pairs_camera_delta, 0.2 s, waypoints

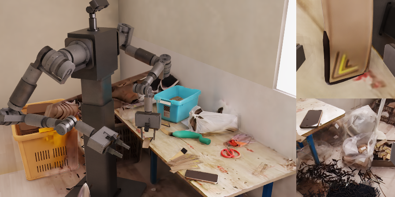R -116 250 1552, 87 46 -18, -35 31 -88, 80. L 0 235 1986, 0 94 35, -97 -8 21, 68. Camera 927, 0 -94 -34

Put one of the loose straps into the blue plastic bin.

R: position x=+0 y=+0 z=+0 rotation rx=+0.1 ry=+0.1 rz=+0.0 grip=-1 | L: position x=+0 y=+3 z=+1 rotation rx=+0.1 ry=-0.1 rz=+0.0 grip=-1
